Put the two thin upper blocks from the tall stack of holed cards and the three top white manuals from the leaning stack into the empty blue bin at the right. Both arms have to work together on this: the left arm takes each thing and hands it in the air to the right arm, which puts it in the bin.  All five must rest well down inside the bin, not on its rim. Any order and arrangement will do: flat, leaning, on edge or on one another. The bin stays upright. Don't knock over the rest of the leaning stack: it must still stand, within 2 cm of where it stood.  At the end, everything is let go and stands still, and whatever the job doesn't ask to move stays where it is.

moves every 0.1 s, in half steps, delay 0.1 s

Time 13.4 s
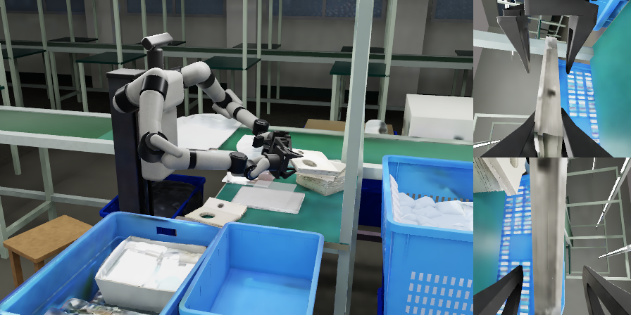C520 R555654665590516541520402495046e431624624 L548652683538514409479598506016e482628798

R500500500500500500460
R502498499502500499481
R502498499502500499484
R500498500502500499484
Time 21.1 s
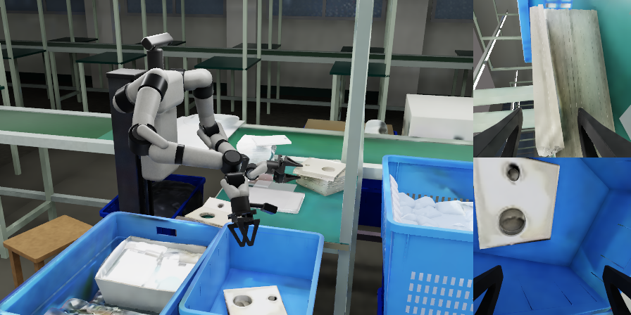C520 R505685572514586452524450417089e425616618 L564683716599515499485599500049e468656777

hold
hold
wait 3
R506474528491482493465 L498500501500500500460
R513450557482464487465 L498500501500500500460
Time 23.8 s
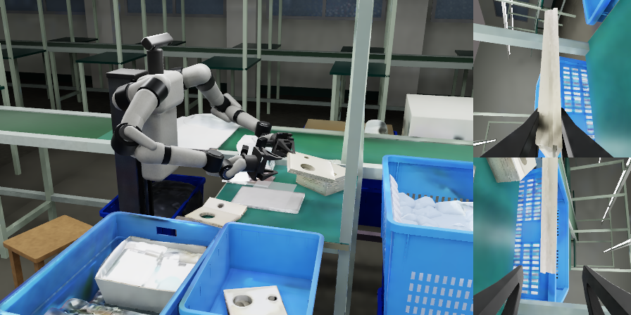C520 R537652656590519540523403494052e414617617 L551655686538516409476597507016e480633797

R565498527 L503478497498500494490
R560496524 L502478495497502493490
R547496519 L503482497498500494490
R537496514e527528520 L504488499
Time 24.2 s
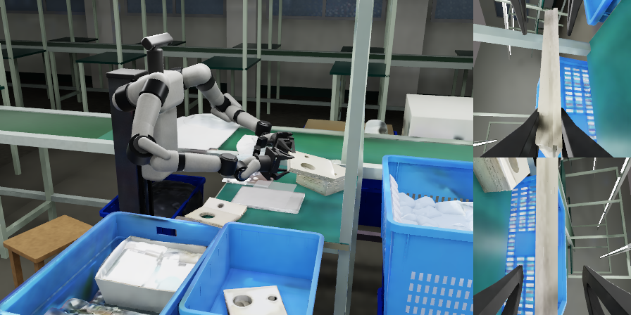C520 R548654662589517541521402494052e423626621 L551654686538515409477597506016e481632797

R520494503e511518511 L499494498
R507496497 L500496500
R500502496
R502502493
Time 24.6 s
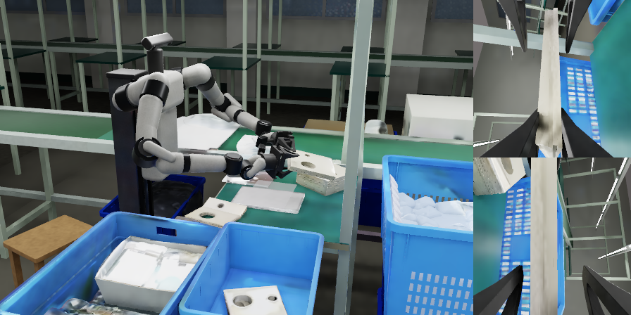C520 R552653664589516542520402493052e426629624 L551653685538514409478597506016e481632797

R502500493
R500500496
hold
hold
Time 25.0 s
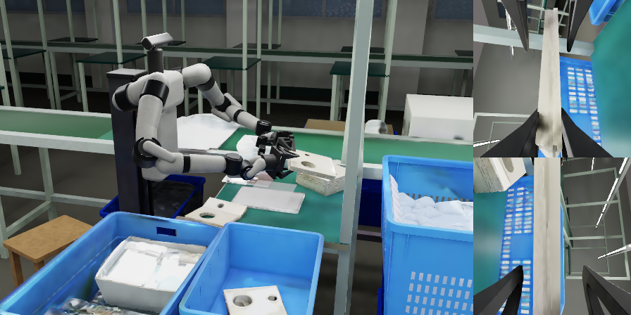C520 R552653663590516541520402494052e426629624 L551652685538514409479598506016e481632797

hold
R500498500500500500460
R500498500500500500460
R501500497500502500461
R501498497500502500481
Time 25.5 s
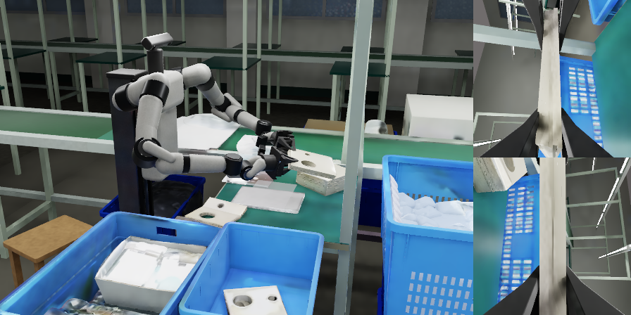C520 R552653663590516541520402494018e426629624 L551652685539513409479598505016e481632797

R500498500500500500484 L500504500
R502498499500500500484 L500504500
R500498500500500500484 L500504500
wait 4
R499500496 L499502498500500500540
R498500494 L498502494500500500540
R475500456499508503490 L481494535499500498540
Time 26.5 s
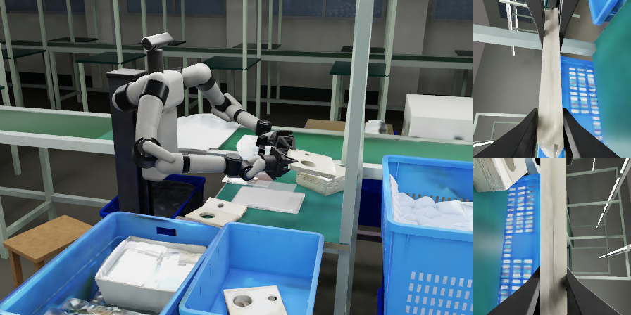C520 R551654662590517541521402495016e425628623 L551652685539513409479598505032e480631798

R453500419501514502490 L463486578499500498540
R444502395500528504490 L451484610497496497534
R446506394498536507490 L448490618496492495520
R448504413499542509490 L441484618495492493506
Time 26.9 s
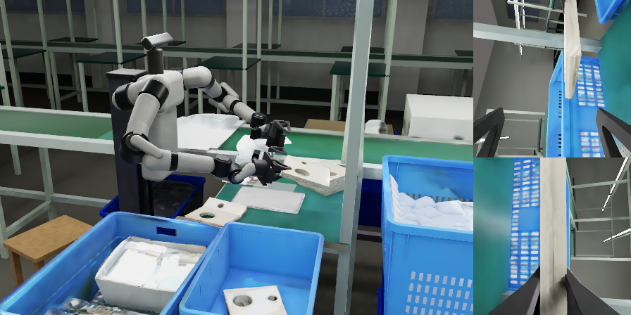C520 R543655647594522528525403493016e417623619 L545645699540507409484599501085e477620808

R453504415498548511490 L463496584499498498500
R473500450498530507490 L484514538
R490500491500508500490 L488526509501502508500
R499496509e494512502 L487518500500502506500
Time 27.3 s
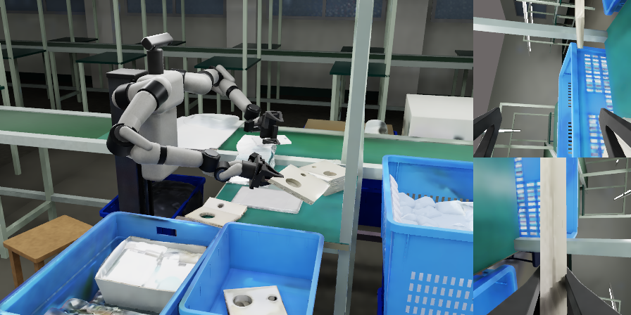C520 R536656632596528502528405488016e409616616 L540642713543504410488599499088e473605816

R502496510 L494508500
R501496508 L496508500
R504492505 L496506500
R503492503 L496506501
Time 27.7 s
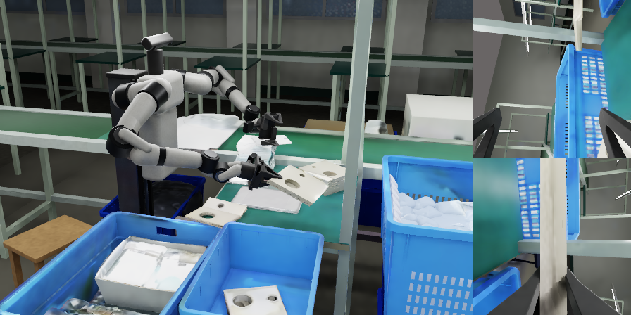C520 R535657633596528503528405487016e409618616 L540643713542505410487599499088e473605816

R501494504 L496504501
R501496504
R501496502
hold
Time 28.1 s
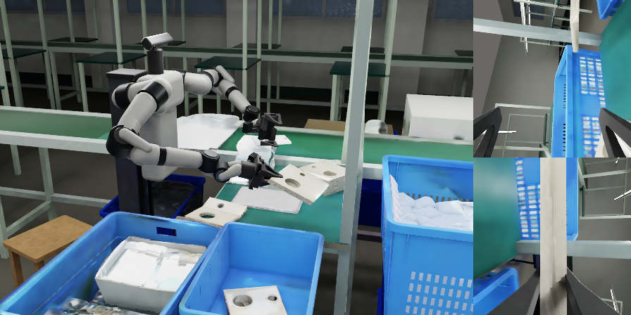C520 R536657633596528503528405487016e409618616 L539643713542505409486599499088e473605816

hold
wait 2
R482504464500520506490 L508492516499500492500
R465510428500542511490 L516482530498500484500
R452516405497554516490 L512492543500500483500
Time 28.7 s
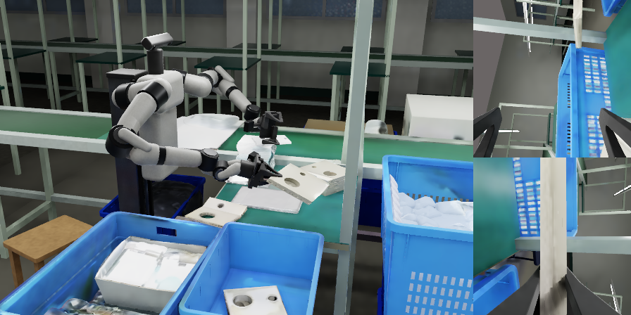C520 R534656630596528496528405485016e408617616 L542639714542502409491600498088e471608817

R451520407498554518490 L502512551502500489500e428596514
R451518414499554515490 L512508560502496489500e434586505
R451520414499554515490 L518494555501496485500
R452520416499554515490 L514488555509498490500
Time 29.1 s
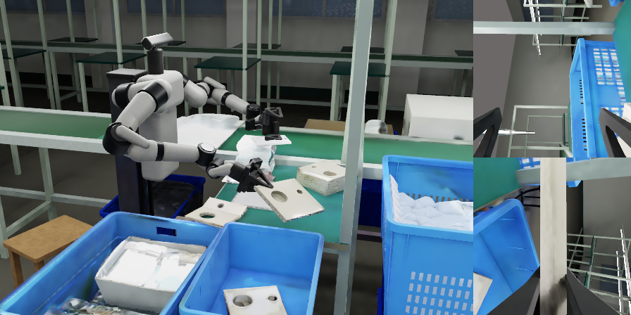C520 R525658611584537460529408476016e407616615 L543638722541499409501600499088e460621819

R456520416500552517490 L508490561518498496500e447552494
R462534414504550516490 L496506574527496509500e431556494
R463550411507550514490 L491512584532496518500
R467576416514548514490 L486508588538496522500
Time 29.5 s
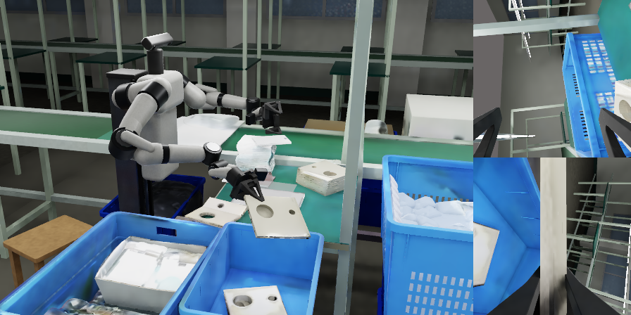C520 R516663594561543434527410466016e411621617 L543636734541512409501599514088e451629819

R470592419516548513490 L482514588543498524500
R475600428517542511490 L478518589543498524500e472516493
R481604437519536510490 L480516591543496524500e483514494
R486598452515526507490 L482506590542496521500
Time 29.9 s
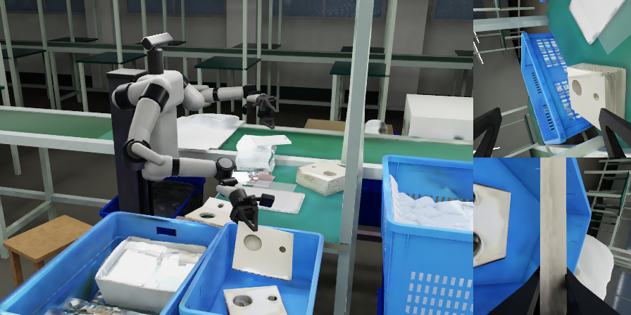C520 R511680577534554423521416451016e419631623 L538640751535546419485589544088e444630819

R492590467512520504490 L485496591542498521500
R497578482505510502490 L479514587543500524500
R498572488 L477516587544498526500e511494500
R496546495 L487508552526498514500e509506495
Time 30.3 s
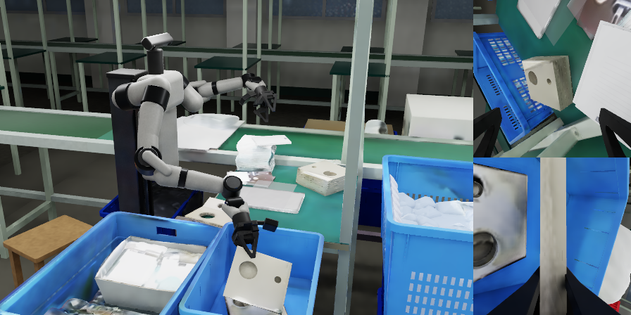C520 R509697571524559423517419443016e426638628 L534640769526573437472568568088e444627819

R493518498 L501496519507498502500
L504494505
R500494496 L504496505
R500496496 L504496505
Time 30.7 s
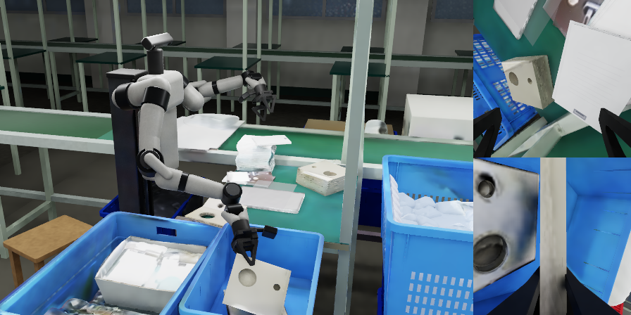C520 R509702571524560424517420442016e427640630 L532641773523579443469561573088e445628819

R498496494 L504496505
R499498496 L503498503
hold
hold
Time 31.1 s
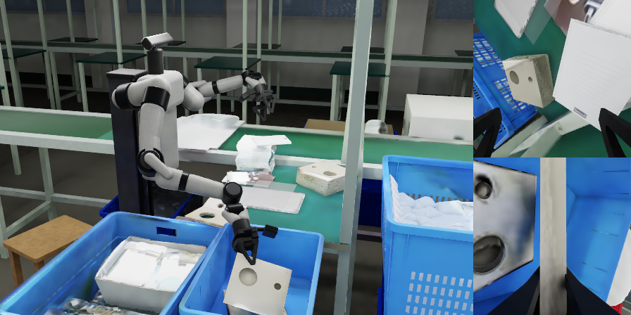C520 R509701570524559423517420443016e428640630 L533641773523579443469562572088e445628819

hold
hold
R500502500502500499540 L543518490506492504500
R500502500502500499540 L586534479512484508500
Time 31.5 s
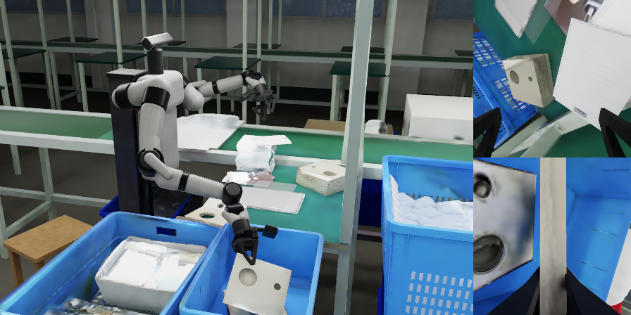C520 R509701570524559423517420443019e428640630 L534641773524579443468561572088e446627819

R498506501500500500540 L608538470516480509500
R499508503503500501540 L610528468517482504500e588438497
R498534505522500507533 L608532470517482506500e593418491
R497558510540500511520 L611528471517482504500
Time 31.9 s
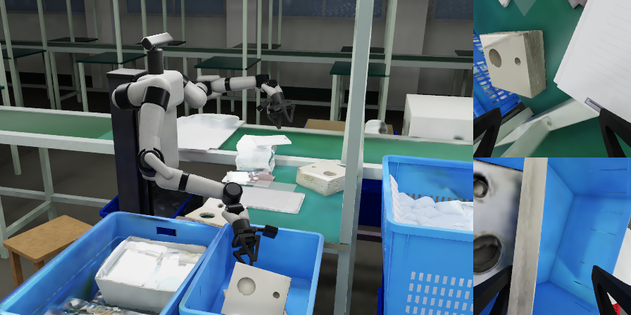C520 R509701570523560424517420442076e428639630 L553652768524586454453552571088e461617819

R498566511545500513506 L607516473518484502500
R500544511529500508500 L571506484515490501500
R501546515529500508500 L561512486514490503500
R503536518523498504500 L548518486508492504500
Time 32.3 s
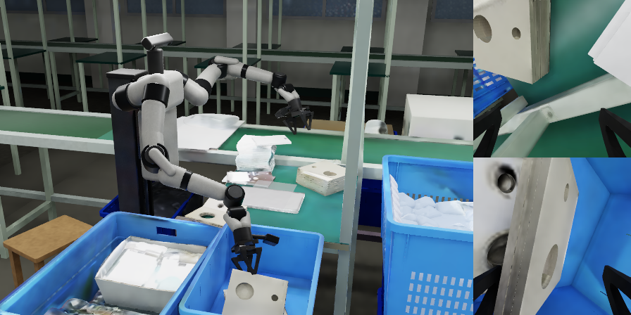C520 R508710569518577438521436426089e433636629 L571656764526590464444545570088e478594813

R500540517528498507500 L522548492510498505500
R498550518538498509500 L495568493
R491542527534500511500 L483566500
R492520541522500507500 L475552501e496508506
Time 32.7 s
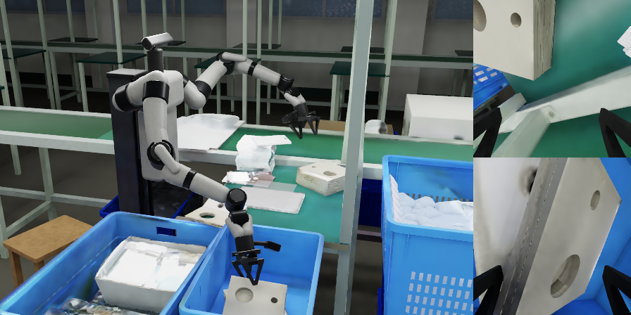C520 R508717571514588455525452416089e436633629 L576663764526591468441541570088e485589806

R495478544510500503500 L469526497e482502520
R486450537503500501500 L465506498
R482414515496500500500 L468492499
R481394501494500500500 L468492499
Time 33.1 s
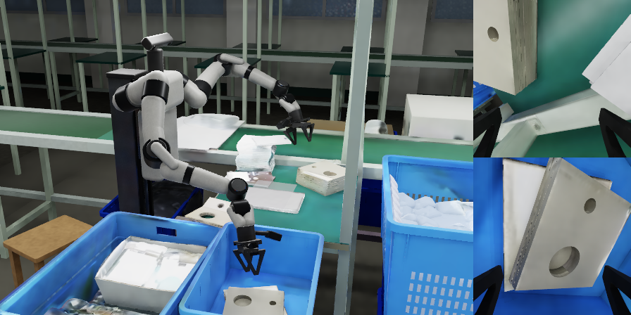C520 R509709578514590458525456414089e433630626 L569668764525592469441540570088e481592810

R483386500492500501500 L468496499
R491378499491500499500 L467496497
R491432503 L466496495
R489488506 L464498496e443610513
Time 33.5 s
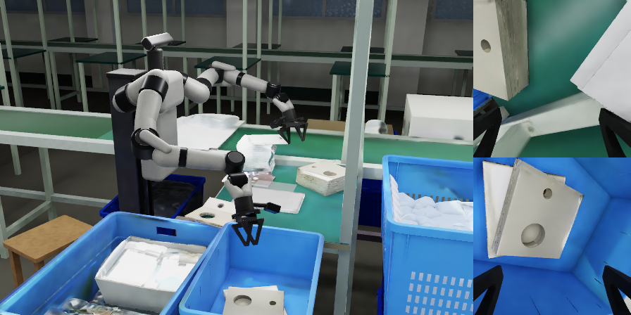C520 R509684576517585450524448418089e426620619 L563668764525592469441540571088e472604817

R483524513508502505500 L461506499e451584505
R484526514508502505500 L458512501
R487522511506502504500 L487504499
R487522511506500504500 L518494497
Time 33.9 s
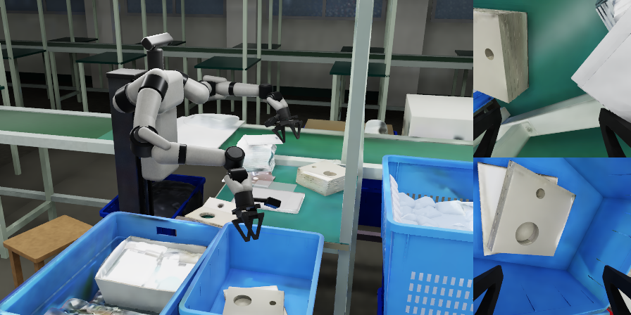C520 R508682576517585450524447418089e426618619 L557666764526591468441541570088e464618818

R491518510506500504500 L527458498
R496510508 L521420499
L468428523491500488500
L416456550480500482500
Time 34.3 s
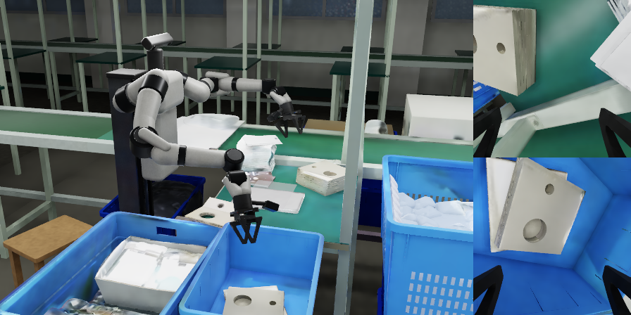C520 R507685577515587452525450417089e426619619 L560656764527591468443542570088e464617817

L380496566472498487500
L376510568471498492500
L385484564473498484500
L389476563474498482500
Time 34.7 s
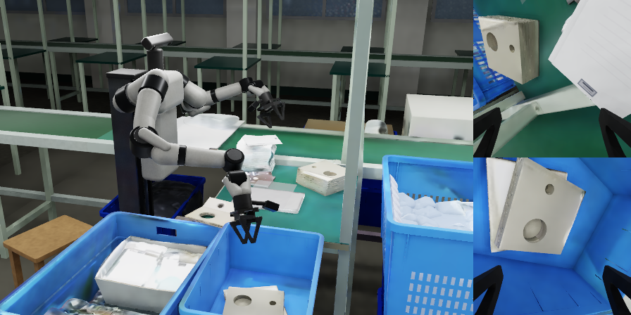C520 R507685577515587452525450417089e426619619 L540649777539579453450561561088e441638814

L386482566475498484500
Re504488499 L388480567475498484500
Re503488497 L432492542485498493500
R502494493 L474506516e482508487
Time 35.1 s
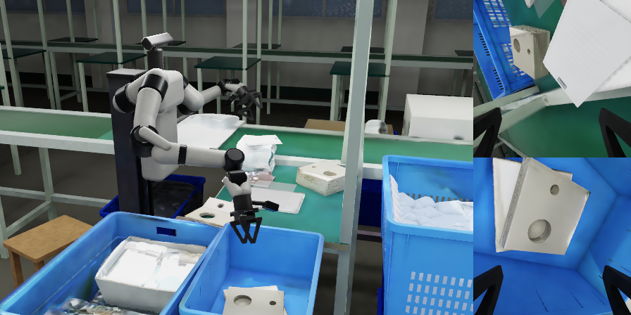C520 R506686579514588454525452416089e426618619 L520643789549564441459577549088e423645807

R501492491 L498504494e502506495
R500498496 L500496494
R499498496 L499496496
L499498496
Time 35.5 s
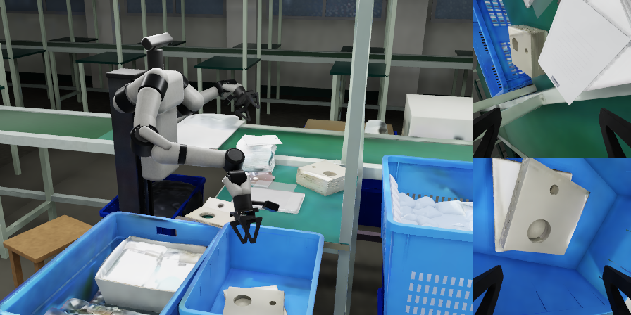C520 R507686578514587454525451416089e426617619 L518643790549564441458577549088e421646806

hold
hold
hold
hold
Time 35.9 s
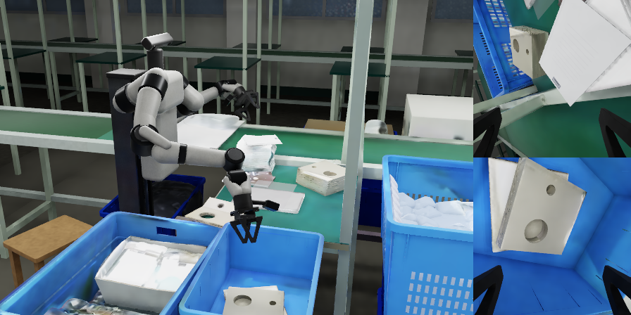C520 R507685578515587453525451417089e426617618 L518643790549564441459577549088e421646806

hold
R505478524491482493460 L519510454492512495500
R511452547482464487460 L539520409481524490500
R510444562482454485468 L549522384480532486500
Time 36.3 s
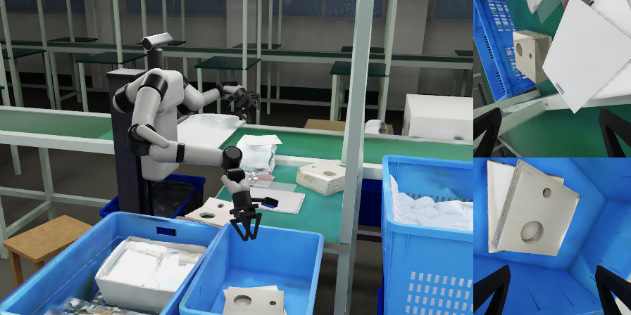C520 R508681580522584450529446421065e423615617 L520645784546561435462579547088e423647805

R501448555481456488489 L551512389479530484500
R499450554479458489500 L552512389479530484500
R502448557478456487500 L553512391479528484500
R506446555480456486500 L553512395477528485500
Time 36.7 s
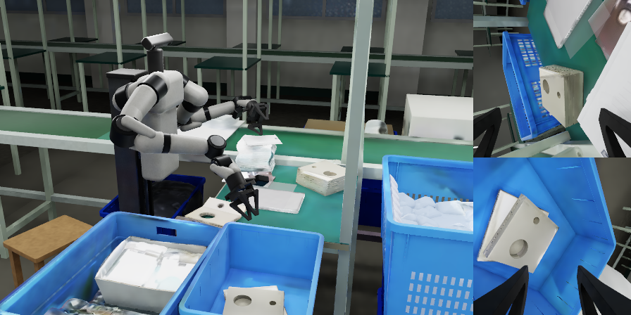C520 R511670593547573451545432442043e411607614 L529651760534546418479589541088e437653802

R506446555482456485500 L554512392477528485500
R512450560486454486500 L537520439486516490500
R515454563489454487500 L517526483495504493500
R517458564495454487500 L503532514
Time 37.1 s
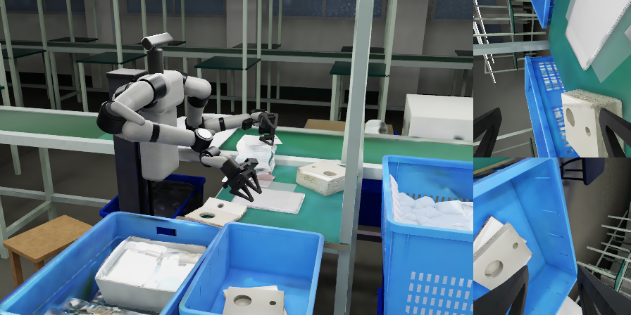C520 R514658605569562462551422465043e404596613 L537655743523534409491594533088e451657794

R521460569499452485500e486448507 L499530513
R523460568499452485500 L494518519
R530450564498452484500 L493516526
R534446562497452482500 L491516533
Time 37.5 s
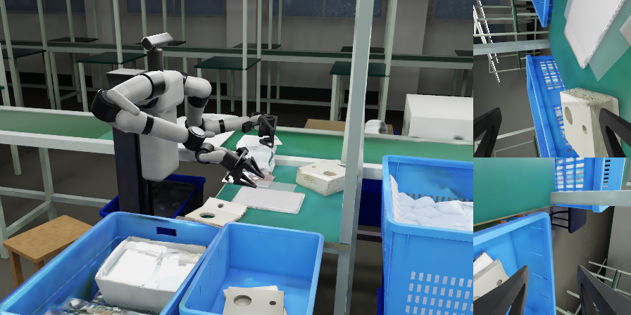C520 R518652621583555490553417482043e401588614 L536657745523532408493595531088e451657793

R531456565500452483500 L487518535e485484529
R529458566501452485500 L492518524e486486526
R530458570501452485500 L494520513504498505500
R530460574501450485500 L498518507504498505500
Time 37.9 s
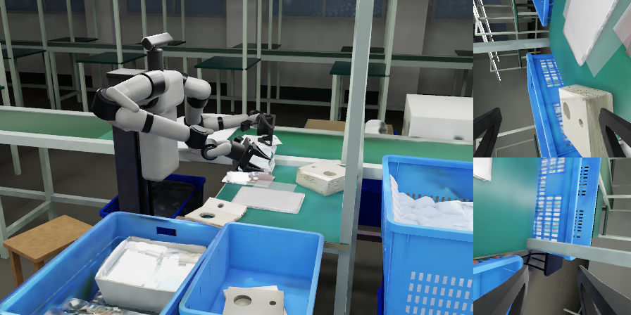C520 R524642634587545520546411499043e402588614 L535657749524531408493595530088e450655797

R530462574501450487500 L498518505
R519480544502472493500e525520499 L496518506
R508494516499492498500e513502501 L496518506
L498516505
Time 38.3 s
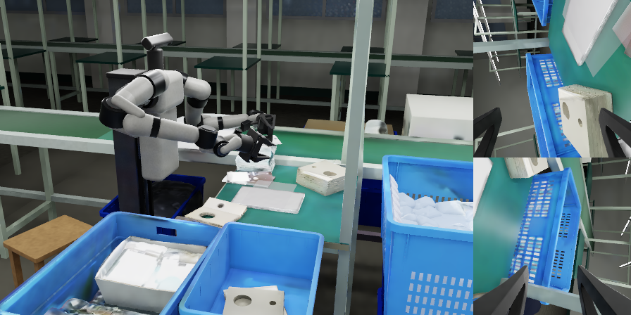C520 R528636645582538543538408508043e406593613 L535657749524531408493595530088e449655797

L498516505
L498516505
L498516505
L498516505
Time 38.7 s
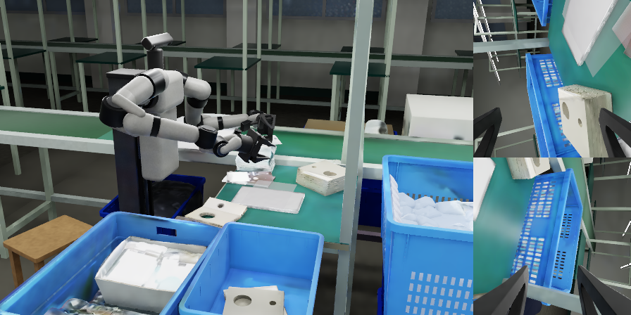C520 R528637645582538543539408508043e406593613 L535657749524531408493595531088e449655797

L498516505
L498516505
L498516505
L498516505
L498516505
L493514515
L489510528
L486512537
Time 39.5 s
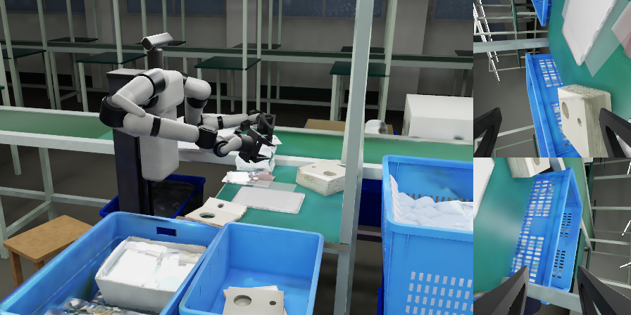C520 R528636645582538542538408509043e407593613 L535657750524532408493595531088e449655798

L485512535
L485512535
L485512535
L487512535e488480526
